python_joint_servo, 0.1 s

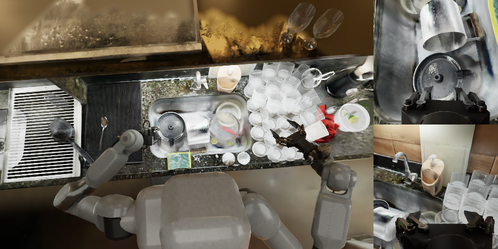R joints 42 -54 -64 124 56 -33 -52, 304 -441 421, 75 33 -57, 41 -91 1, 89. L joints 47 -39 5 -126 29 36 69, 353 114 191, 27 -37 -89, -94 12 -33, 41. Camera 111 -14 1377, 23 -2 -97, -8 -100 0
right.servo_j([0.741, -0.939, -1.122, 2.172, 0.971, -0.579, -0.900])
right.gripper.move(0.089)
left.servo_j([0.828, -0.683, 0.095, -2.201, 0.510, 0.627, 1.206])
left.gripper.move(0.041)

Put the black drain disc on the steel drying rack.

left.servo_j([0.655, -0.771, 0.359, -2.132, 0.777, 0.580, 1.385])
left.gripper.move(0.040)
